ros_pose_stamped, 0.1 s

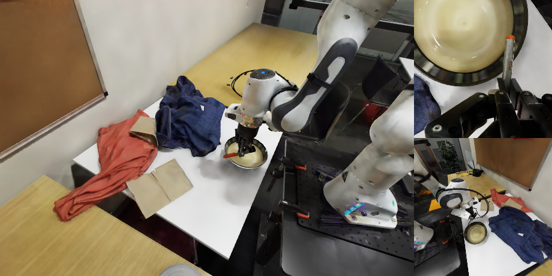R 385 -74 128, -1 -2 -100, -56 83 -1, 11. Camera 408 506 719, 15 -71 -69, -96 -28 8
pose: {position: {x: 0.3852, y: -0.0739, z: 0.1279}, orientation: {x: 0.296, y: -0.955, z: 0.008, w: 0.009}}
gripper: {position: 0.0108}

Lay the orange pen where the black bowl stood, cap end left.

pose: {position: {x: 0.4129, y: -0.0371, z: 0.1220}, orientation: {x: 0.410, y: -0.912, z: 0.001, w: -0.001}}
gripper: {position: 0.0000}
